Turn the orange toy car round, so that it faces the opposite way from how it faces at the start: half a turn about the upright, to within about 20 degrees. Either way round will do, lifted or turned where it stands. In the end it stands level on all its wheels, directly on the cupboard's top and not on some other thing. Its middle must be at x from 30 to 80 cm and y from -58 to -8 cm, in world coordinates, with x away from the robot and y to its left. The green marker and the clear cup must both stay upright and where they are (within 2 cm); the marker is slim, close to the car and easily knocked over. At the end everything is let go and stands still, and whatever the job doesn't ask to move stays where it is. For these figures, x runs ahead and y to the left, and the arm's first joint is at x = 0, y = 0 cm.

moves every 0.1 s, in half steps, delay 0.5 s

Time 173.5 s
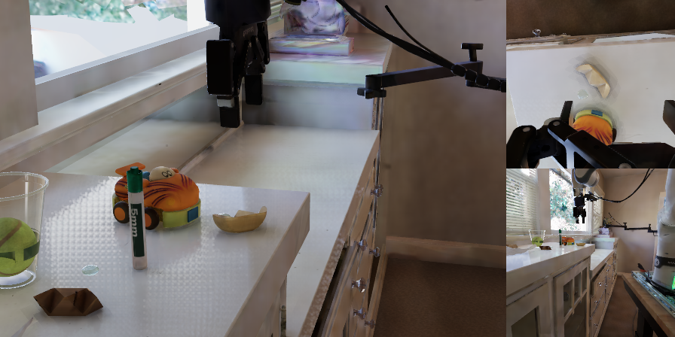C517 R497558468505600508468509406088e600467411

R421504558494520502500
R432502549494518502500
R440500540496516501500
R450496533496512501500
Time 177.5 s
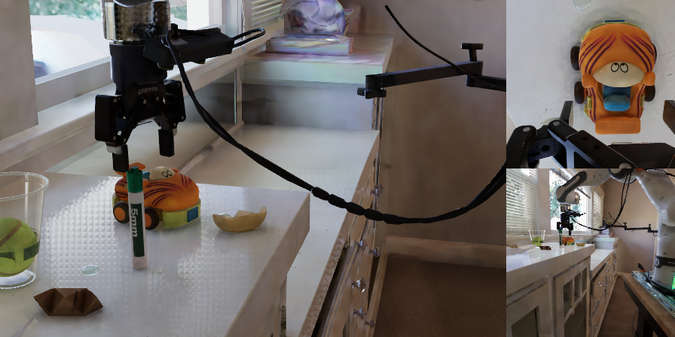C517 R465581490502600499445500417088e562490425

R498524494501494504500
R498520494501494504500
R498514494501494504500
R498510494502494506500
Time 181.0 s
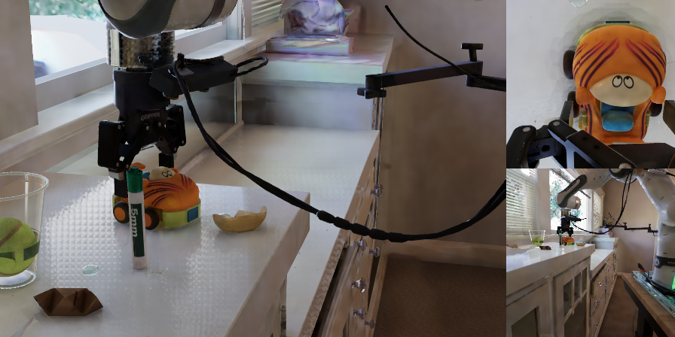C517 R465588489499600500447499415088e562490425

hold
R503500500500500497460
R503500500500500497460
R503500500500500497460
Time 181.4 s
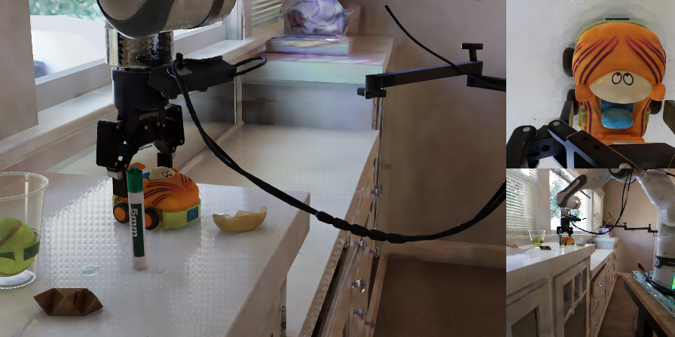C517 R465588489499600500447499415088e562490425

R504500499500500497460
R504500499499500498460
R504500499499500498460
R504500499499500498460
hold
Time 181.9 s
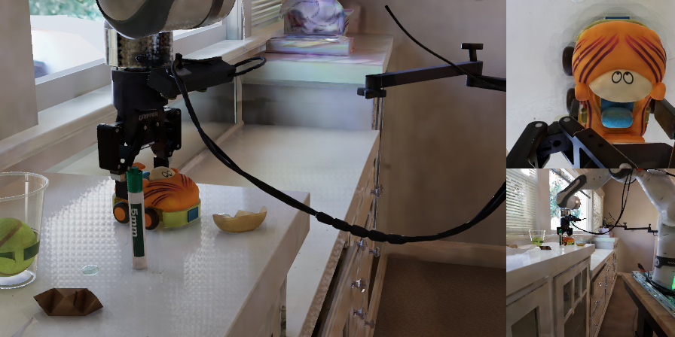C517 R464588489499600500447500415065e562490425

hold
hold
hold
R510480497
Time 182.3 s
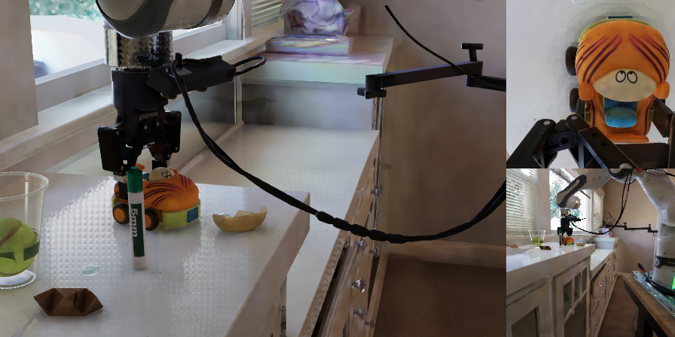C517 R465588489500600500447500415065e562490425

R520460490
R539440478
R555422466
R551434464
R542454466
R530476470
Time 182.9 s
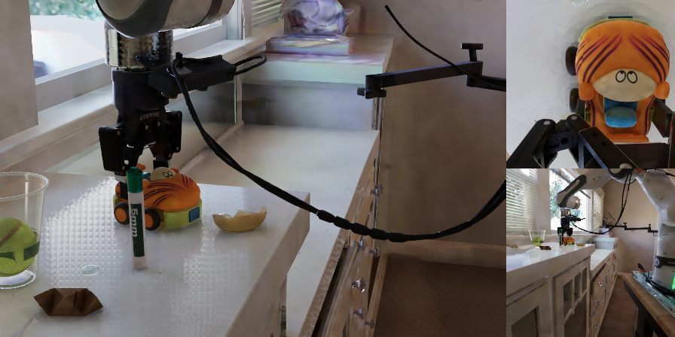C517 R465588489501600499447500415065e562490425

R521492474
R515498476
R511496479
R509494483
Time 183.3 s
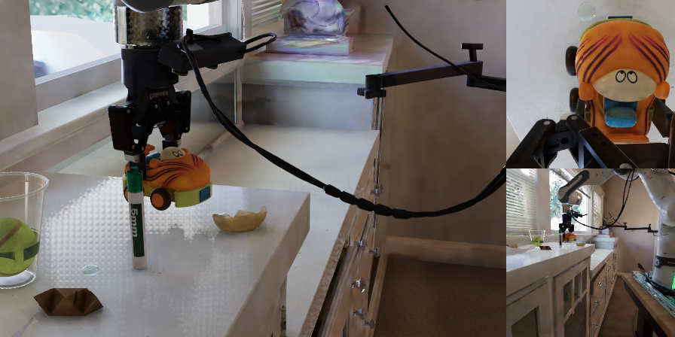C517 R469580489501600500447500415065e566486424

R506492491
R503494498
hold
R498502504
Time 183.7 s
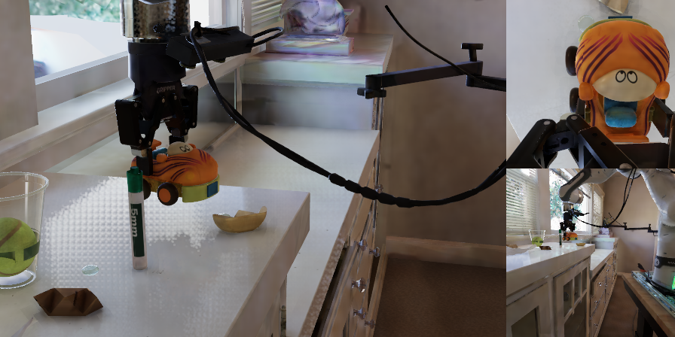C517 R471579486501600499447500415065e568484423

R495504504
R495504504
R494502502
R494502502
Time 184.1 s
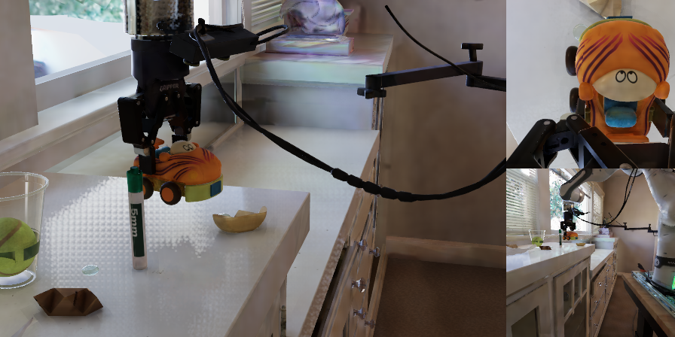C517 R473578484501600499447499415065e570482421

R494502502
R495502504
R495502504
R495502504
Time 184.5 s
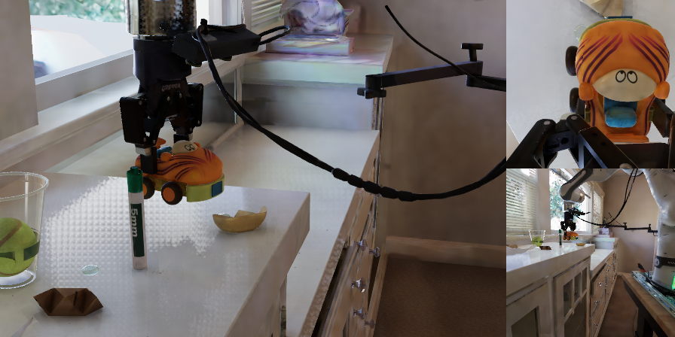C517 R473578485500600499447499415065e570482421

R495502504
R495502504
R495500504
R497500502
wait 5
R503500500500480500490
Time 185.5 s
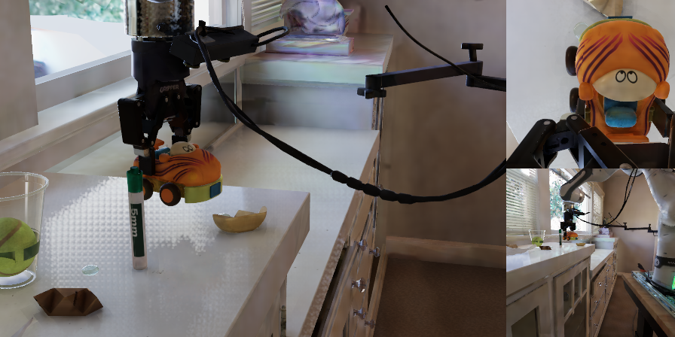C517 R472578485500600500447500415065e570482421

R503500500500460500490
R502500499500426500490
R500500497500402500490
R500498497498382501490
R500498500498370501490
R500496500498362501490
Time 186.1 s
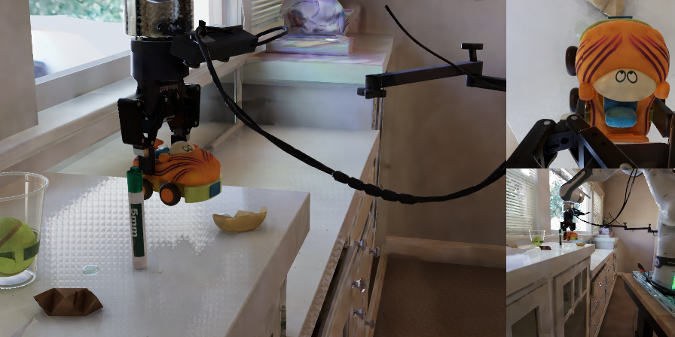C517 R472578485500600500450500413065e570482421

R502496499498358501490
R500494497497358502490
R499494496497356502490
R499492496497356502490
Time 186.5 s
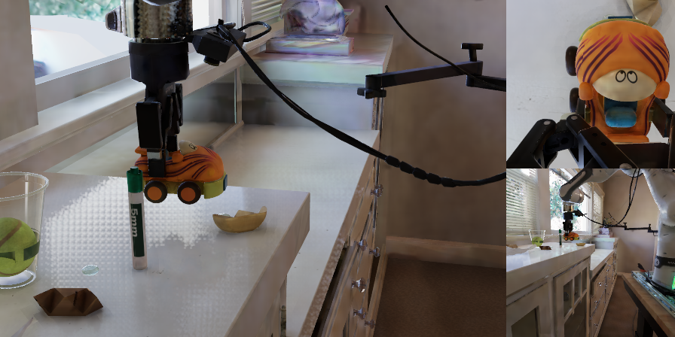C517 R472579485501600501495501400065e570482422

R500492497498356501490
R501492494498356501490
R501492494497356502490
R501492494497356502490
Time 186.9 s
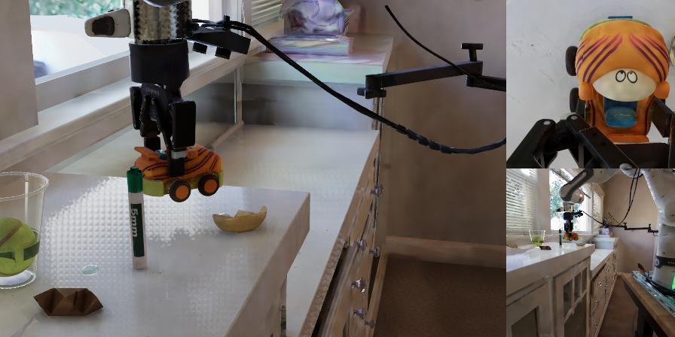C517 R472579485502600500561499421065e571483424

R501492494497356502490
R501492494498368501490
R501492494498378501490
R501506492498400501490
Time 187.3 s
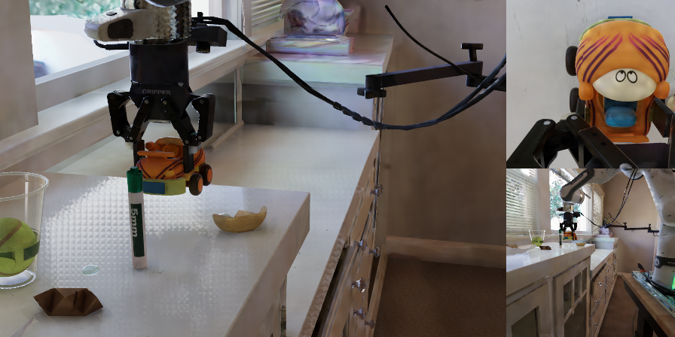C517 R472579486502600501598499481065e572483426

R501520492497418502490
R501522492497446502490
R504530495495462504490e536516571
R504532495495472504490
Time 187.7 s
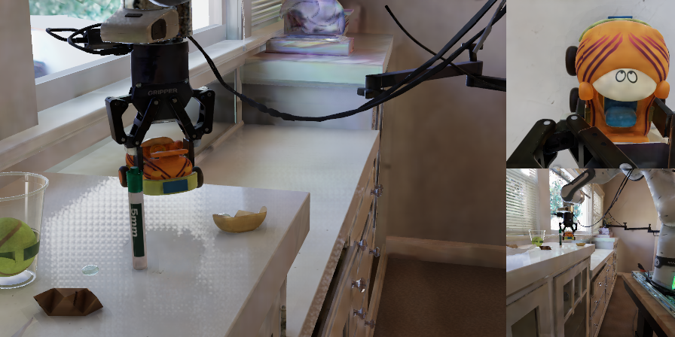C517 R472579486502600501588498548065e573483429

R500530490495478504490
R496528485497480502490
R494524482497486502490
R495522481498490504490
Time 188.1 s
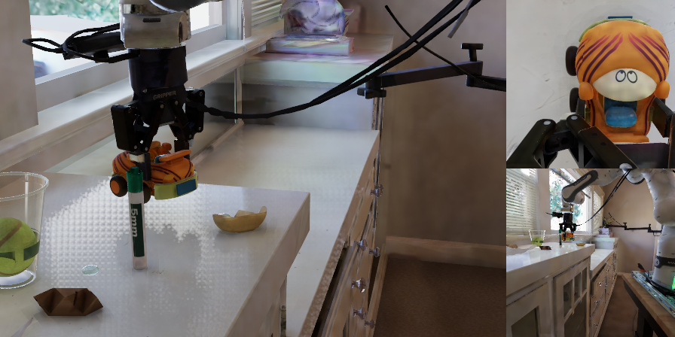C517 R472581487502600502562497578065e576484435

R496520485498492504490e519510531
R499516486498494504490e521512531
R500512487
R502508486
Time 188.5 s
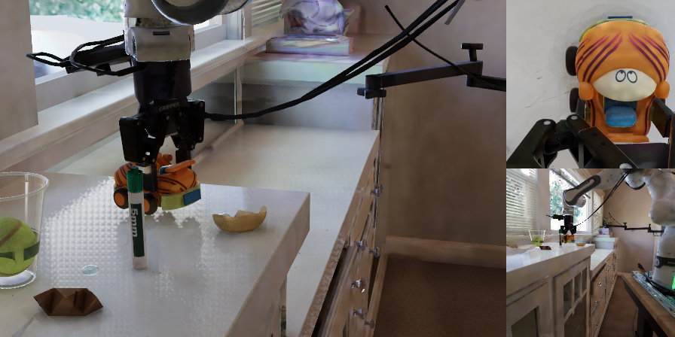C517 R473585487502600501556498583065e579487442

R501504484
R499500483
R499500483
R499500483
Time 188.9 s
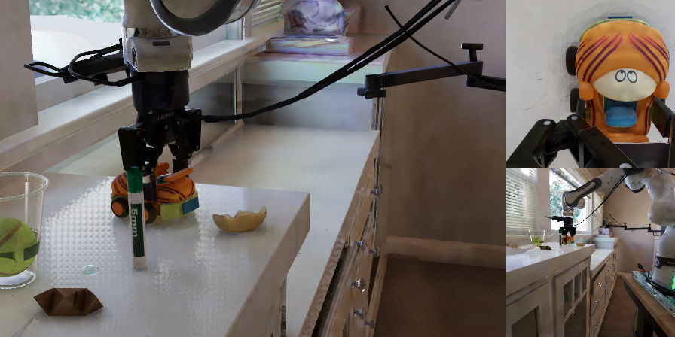C517 R472588487502600501554498584065e579488445

R502502486
R503502490
R502500496
hold
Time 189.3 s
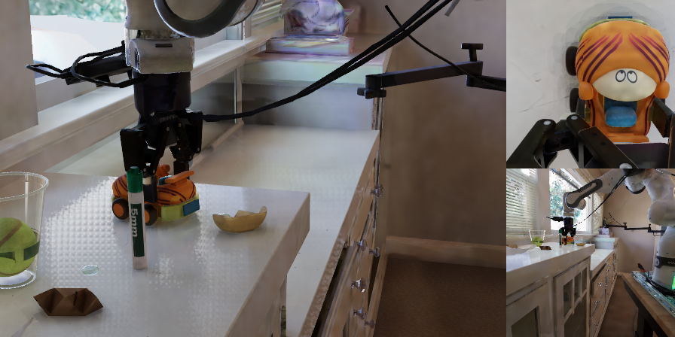C517 R472588487501600500554499584065e580489447

R503500498
R503500498
R503500498
R503500498
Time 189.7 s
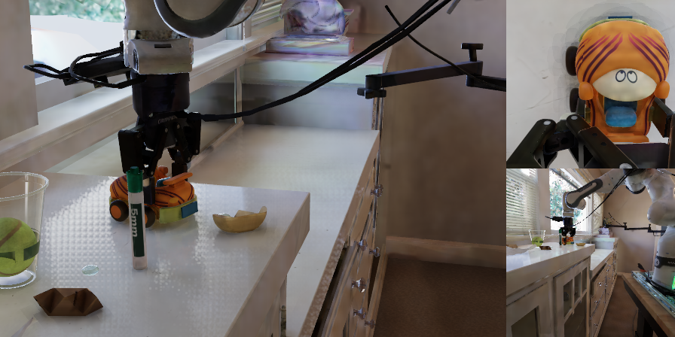C517 R472588486500600500554500584065e581489447

hold
hold
hold
hold
hold
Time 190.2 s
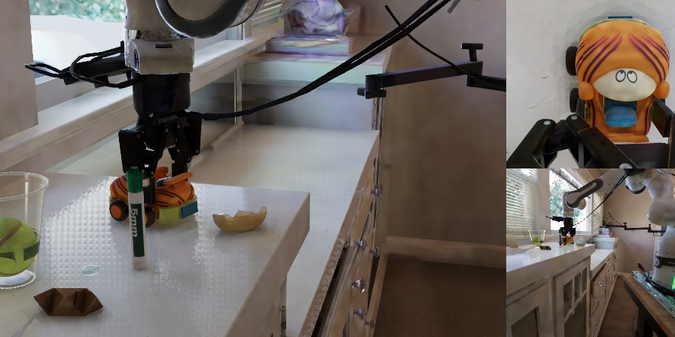C517 R472588486500600500553500585065e581489447

hold
R501500502500500500523
R501500502500500500523
R501500502500500500523
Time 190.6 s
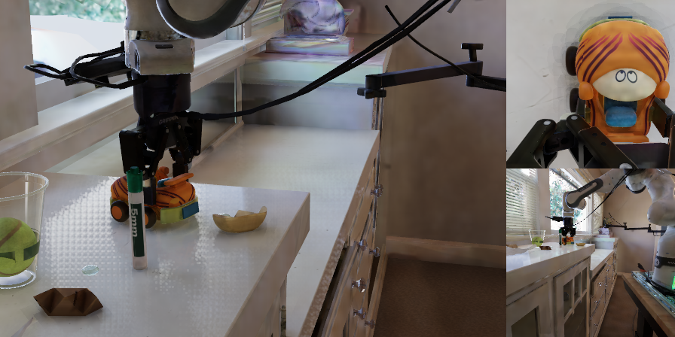C517 R472588485500600500553500585065e581489447

R500500503500500500515
R500498503500500500506
hold
hold
hold
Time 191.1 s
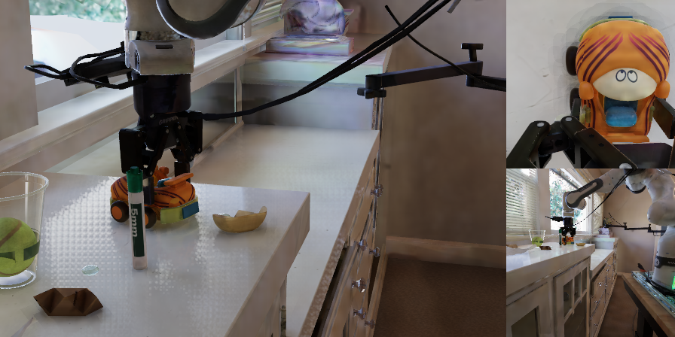C517 R472588485500600500553500585077e581489447

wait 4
R500482500
R500462500
R500424500
R503392500e520486497
R503372498e522488499
R503368498
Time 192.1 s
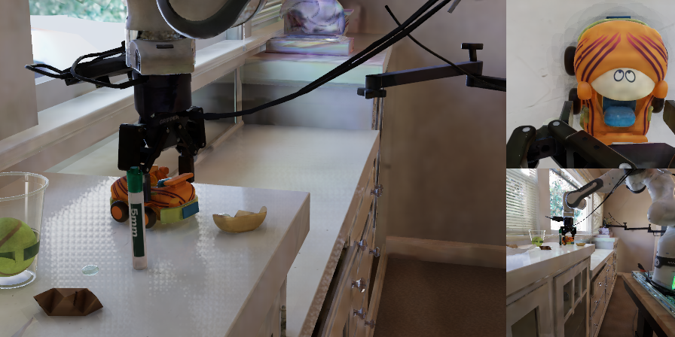C517 R473588485500600500554500584088e581488446

R505408504
R506450505
R507484502
R507500502495498496500
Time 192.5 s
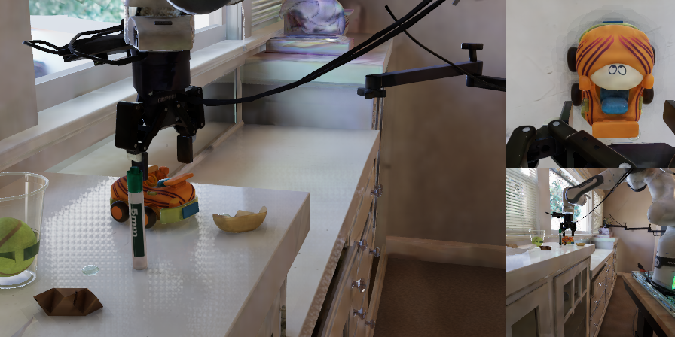C517 R472579485499600501554500584088e583486445

R507502502495498496500
hold
hold
R494500502
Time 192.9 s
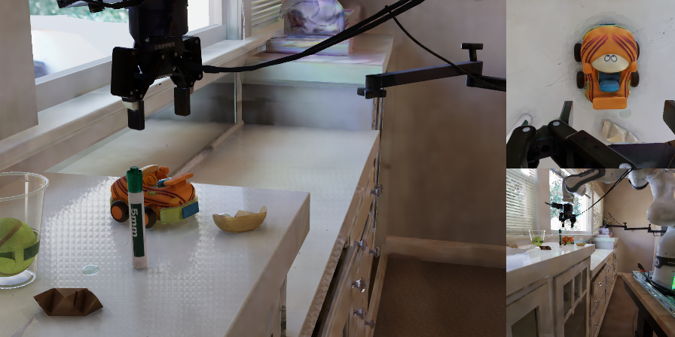C517 R472564485499600502554499584088e585484443

R494502502
R497502502
hold
hold
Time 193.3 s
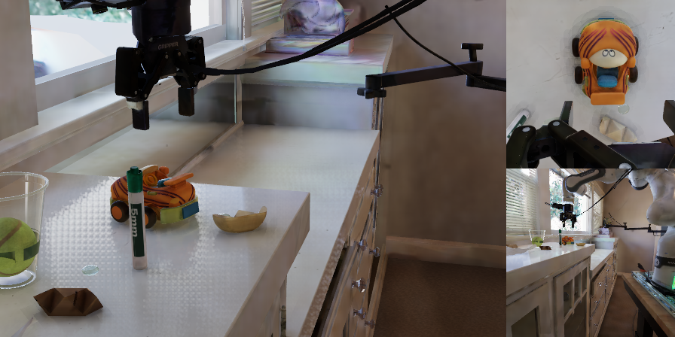C517 R473564485501600500554500584088e585485444

hold
hold
hold
hold
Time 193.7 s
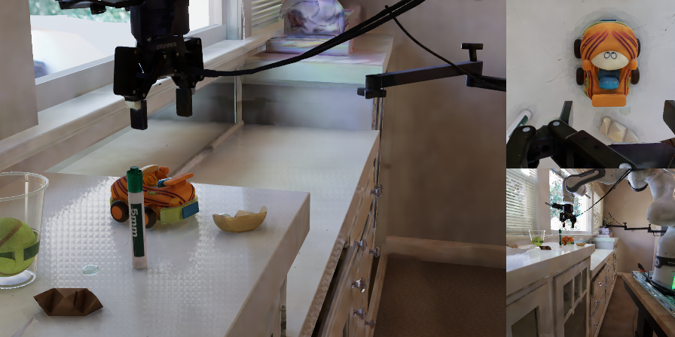C517 R472565486500600499554501584088e585485445

hold
hold
hold
hold
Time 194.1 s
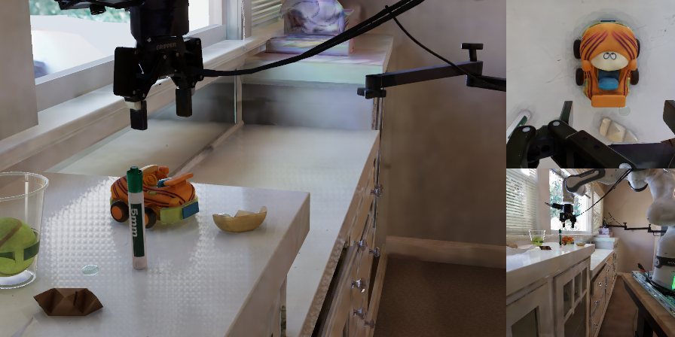C517 R472565486500600499553501585088e585486445

hold
hold
hold
hold
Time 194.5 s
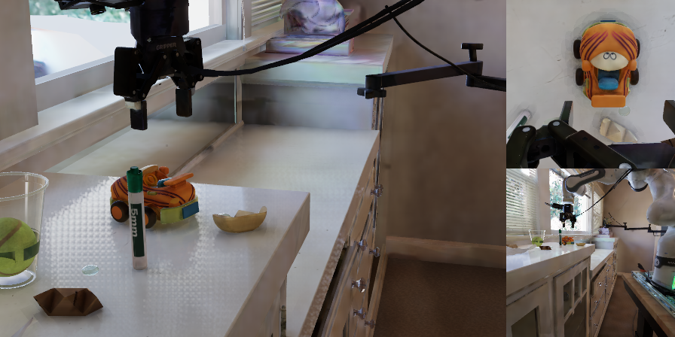C517 R472565486500600499553501585088e585486445

done
